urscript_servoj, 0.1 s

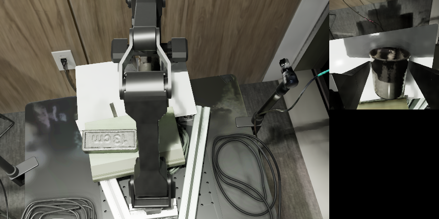R joints -6 109 82 -65 0 0, 341 -35 85, -3 1 -100, -11 -99 0, 70. Camera -196 -1 904, 44 -6 -89, -13 -99 0
servoj([-0.1056, 1.9000, 1.4335, -1.1332, -0.0062, 0.0004])
rq_move(46)

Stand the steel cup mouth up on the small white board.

servoj([-0.1063, 2.1909, 1.8142, -1.5075, -0.0076, -0.0006])
rq_move(48)
